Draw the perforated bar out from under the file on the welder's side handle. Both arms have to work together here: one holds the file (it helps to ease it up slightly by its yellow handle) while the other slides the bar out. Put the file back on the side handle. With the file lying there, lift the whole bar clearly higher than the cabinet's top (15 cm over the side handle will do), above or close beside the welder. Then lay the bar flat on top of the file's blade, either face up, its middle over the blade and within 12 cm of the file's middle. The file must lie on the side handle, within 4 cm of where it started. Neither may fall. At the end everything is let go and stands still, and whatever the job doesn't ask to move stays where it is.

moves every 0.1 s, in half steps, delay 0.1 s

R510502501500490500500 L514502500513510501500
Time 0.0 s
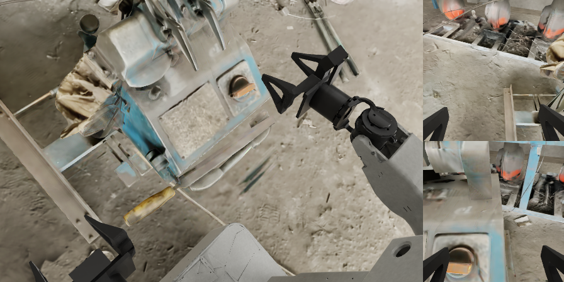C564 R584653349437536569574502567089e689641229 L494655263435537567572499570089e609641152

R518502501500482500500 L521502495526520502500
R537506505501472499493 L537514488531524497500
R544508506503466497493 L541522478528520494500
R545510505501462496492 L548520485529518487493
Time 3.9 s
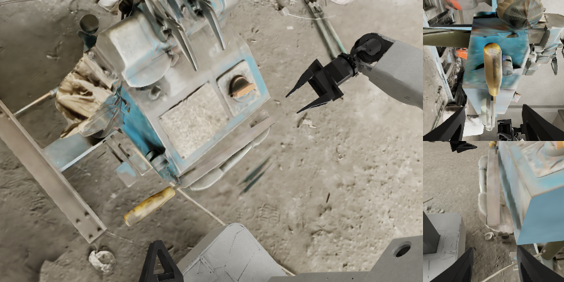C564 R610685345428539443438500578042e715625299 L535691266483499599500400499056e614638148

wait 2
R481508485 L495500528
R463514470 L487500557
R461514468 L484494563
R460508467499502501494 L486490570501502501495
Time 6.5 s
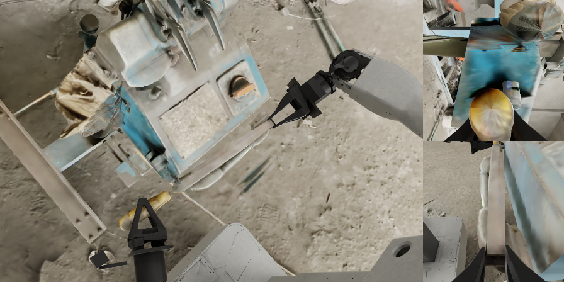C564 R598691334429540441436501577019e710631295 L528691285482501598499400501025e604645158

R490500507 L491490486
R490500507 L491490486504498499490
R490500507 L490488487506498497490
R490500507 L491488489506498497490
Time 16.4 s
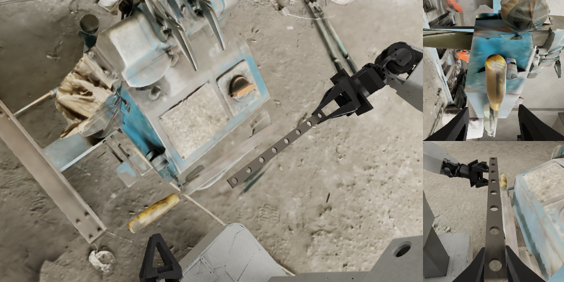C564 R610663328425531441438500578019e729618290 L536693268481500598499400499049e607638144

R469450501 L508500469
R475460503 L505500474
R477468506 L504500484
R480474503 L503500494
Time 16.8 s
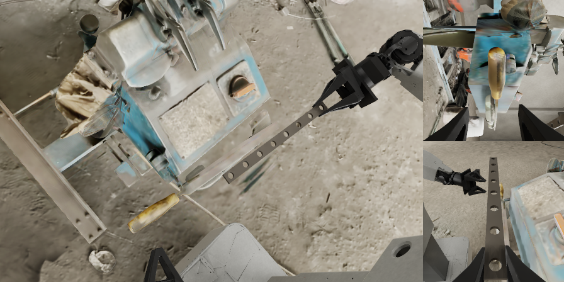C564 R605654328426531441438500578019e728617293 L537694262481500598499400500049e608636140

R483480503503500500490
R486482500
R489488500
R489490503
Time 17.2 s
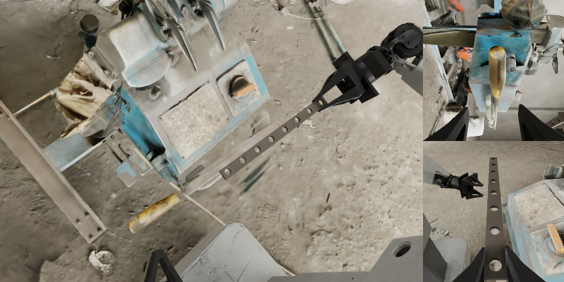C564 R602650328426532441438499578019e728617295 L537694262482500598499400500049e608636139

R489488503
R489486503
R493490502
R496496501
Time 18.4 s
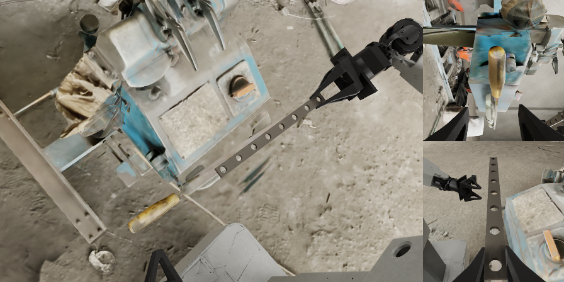C564 R599650328426532441437499578019e726618296 L537694262482500598499400500049e608636139

R493550507
R492558503
R489574503
R492580500
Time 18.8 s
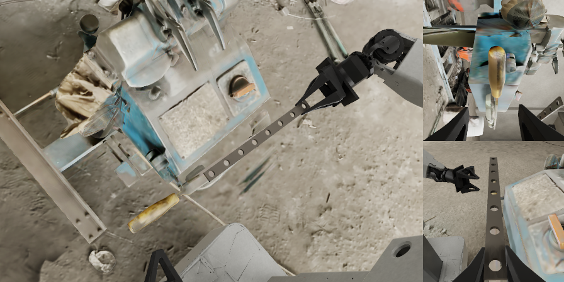C564 R598661329426532441438499578019e722621296 L537694262482500598499400500049e608636139

R493574502
R493564504500500500490
R494546503
R494536503
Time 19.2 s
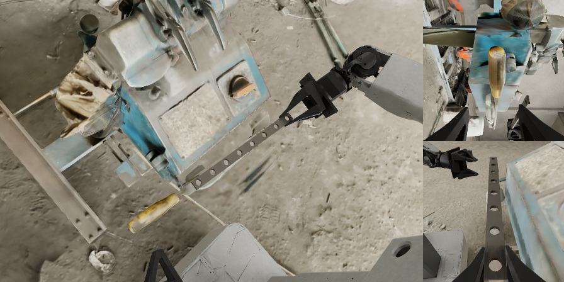C564 R597676329426533441438501578019e717626294 L537694262482500598499400500049e608636139

R496532501
R497532500
R500530497
R500526497
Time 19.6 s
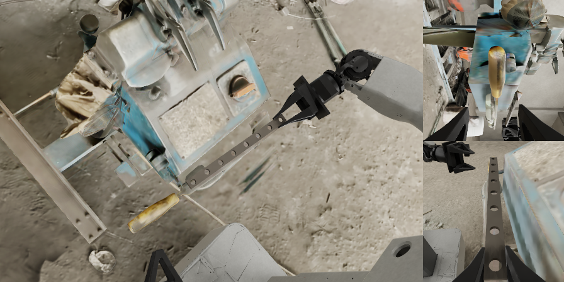C564 R597681330426533442438500579019e714628294 L537694262482500598499400500049e608636139

R499516499
R499512499
R499512496
R500518497
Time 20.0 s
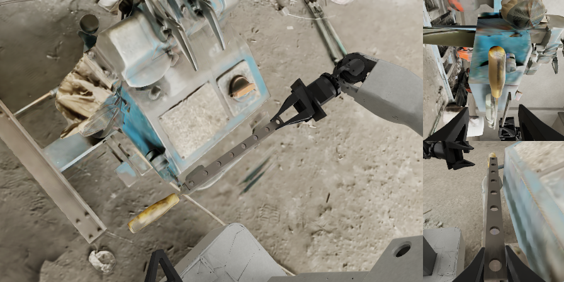C564 R597684330426533442438500579019e713629293 L537694262482500598499400500049e608636139

R499520496
R499516496
R500508497
hold
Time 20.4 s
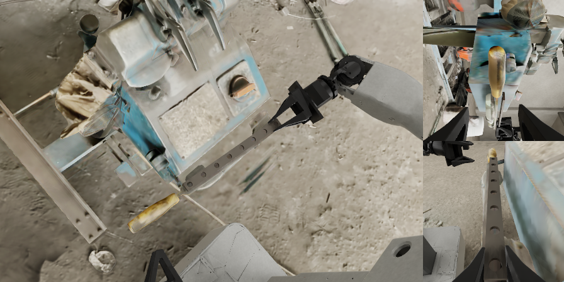C564 R597687330426533442438500579019e712630293 L537694262482500598499400500049e608636139

hold
hold
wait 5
R499504499503500497490
R500508500
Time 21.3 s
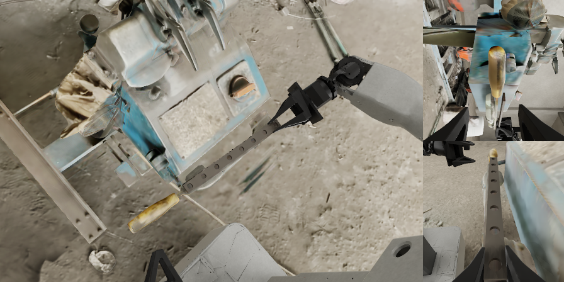C564 R597688330426533442438500578019e712630293 L537694262482500598499400500049e608636139

R500504500503500497514
R500502500500500497512
R499498501499500499511
hold
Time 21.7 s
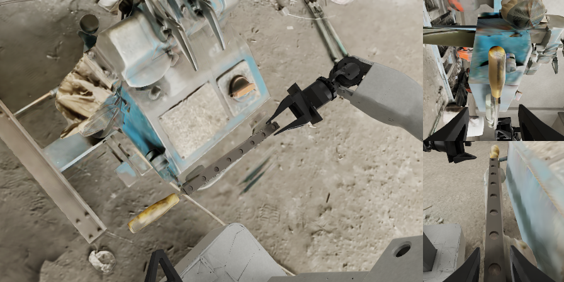C564 R597688329427535441437499578029e711630293 L537694262482500598499400500049e608636139

hold
hold
R520496511501500499506
R536488523500500500506
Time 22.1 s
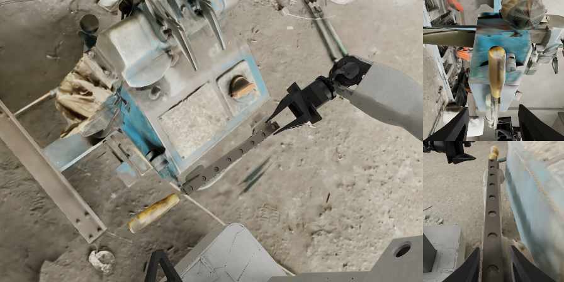C564 R597688330427535441437499578031e712630293 L537694262482500598499400500049e608636139

R554478533500500500513
R560472536501500499510
R556478529503500497506
R538486512
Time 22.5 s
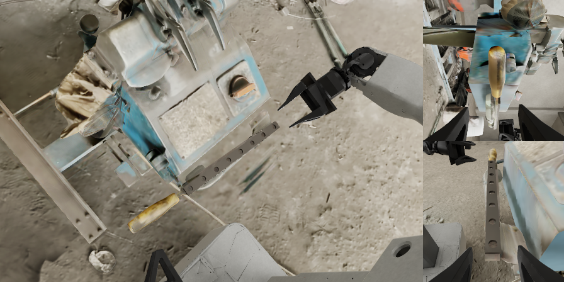C564 R605683336426535442438499579044e716626295 L537694262482500598499400500049e608636139

R546474513500500500509
R561460517499498499509
R550474515500498497506
R524492509
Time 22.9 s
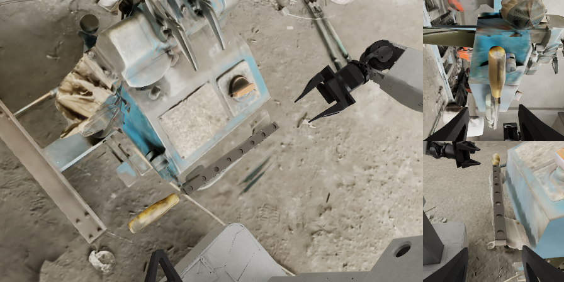C564 R614678339426534442438500578052e722621296 L537694262482500598499400500049e608636139

hold
R498502493
R499500496
hold
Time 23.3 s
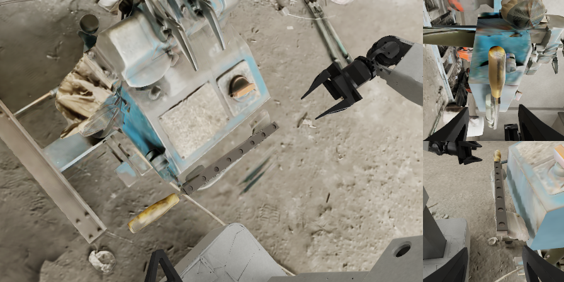C564 R616677340427536442438500578053e724619297 L537694262482500598499400500049e608636139

hold
hold
hold
hold
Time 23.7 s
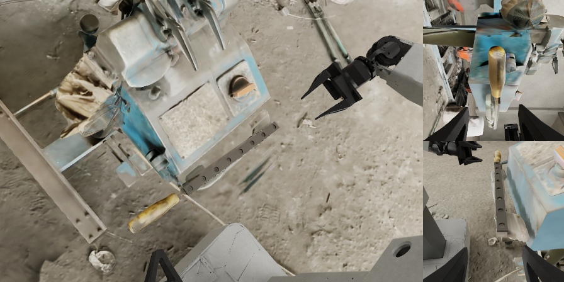C564 R616677340427536442438500578053e724619297 L537694262482500598499400500049e608636139

hold
hold
hold
hold
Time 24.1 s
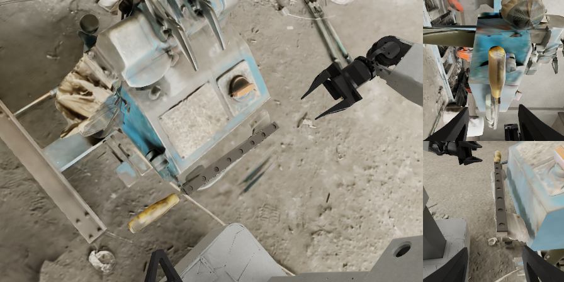C564 R616677340427536442438500578053e724619297 L537694262482500598499400500049e608636139

hold
hold
hold
hold
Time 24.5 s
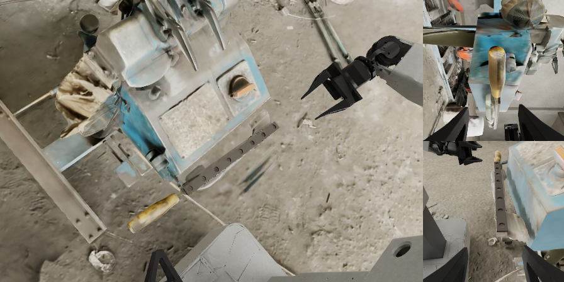C564 R616677340427536442438500578053e724619297 L537694262482500598499400500049e608636139

done
